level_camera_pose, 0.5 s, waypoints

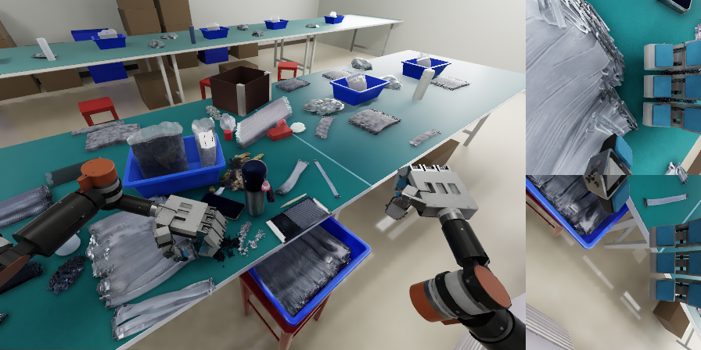R 387 490 433, 5 99 15, -67 14 -73, 41, tips -99 -62 138, -102 -116 138, -76 -133 134, -50 -149 131. L -201 631 364, -9 100 -1, 92 9 39, 27, tips -100 67 134, -93 105 129, -67 121 128, -39 132 120. Base. Head 0 41. Camera 652, 0 66 75, 100 -1 0
R597622358505599515433514427041t500500500i500500500m500500500r500500500 L450658341491600499592509539027t500500500i500500500m500500500r500500500 B500500500 E500500

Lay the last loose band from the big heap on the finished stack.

R597622358505599515433514427043t500499500r500501500 L450659341491600499592509539028
